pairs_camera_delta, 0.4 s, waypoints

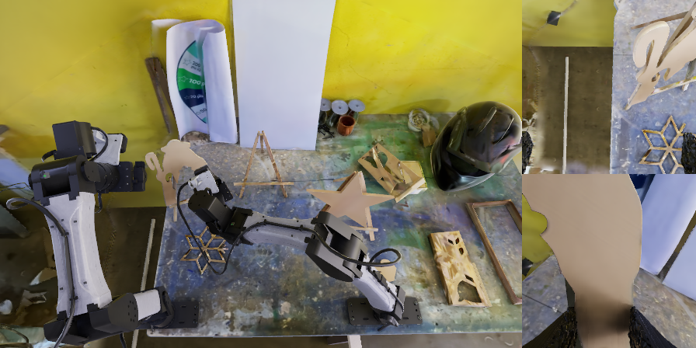R -159 14 918, -29 -63 72, 91 -41 1, 35. L -331 7 746, -1 1 100, 100 -2 1, 94. Camera 955, -1 -51 -86

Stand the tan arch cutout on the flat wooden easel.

R: position x=-4 y=+1 z=+15 rotation rx=+0.2 ry=-0.1 rz=+0.0 grip=-14 | L: position x=+0 y=+0 z=+0
